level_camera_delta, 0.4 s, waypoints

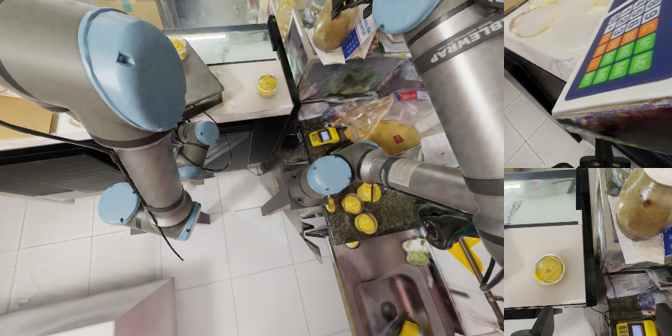R 282 326 540, -7 88 47, 99 0 15, 87. L -309 732 383, -68 65 33, 62 28 73, 0. Camera 746, 7 95 31, 100 -7 0

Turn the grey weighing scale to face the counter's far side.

R500500500500500500501 L486498502500503501500
